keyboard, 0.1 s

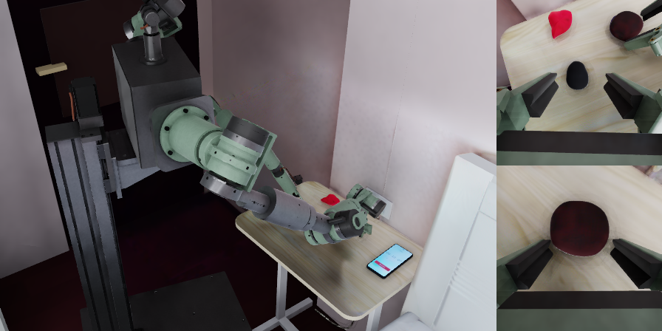R 351 1281 1451, 10 89 45, 98 1 -22, 75. L 187 1213 1537, 48 87 14, 28 0 -96, 63. Base. Camera 1290, 0 56 83, 100 0 0

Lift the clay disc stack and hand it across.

R> d1 f1 w1
